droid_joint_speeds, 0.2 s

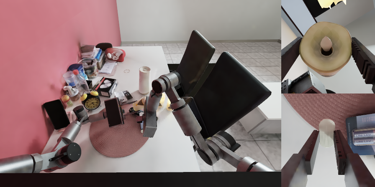R joints 148 -112 -112 -64 16 120 -49, 450 -19 99, 1 13 -99, 100 -5 0, 17. L joints -120 -107 68 -44 -74 83 -41, 593 25 119, 22 -97 14, 85 26 46, 52. Torso joints 653. Base. Camera 143 -2 674, 71 0 -71, 0 -100 -1

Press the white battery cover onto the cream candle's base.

[-0.15, 0.01, 0.56, -0.38, -0.32, 0.18, 1.25, 0.87, 0.00, 0.00, 0.00, 0.00, 0.00, 0.00, 0.00, 0.88, 0.000, 0.000, 0.000, 0.00]
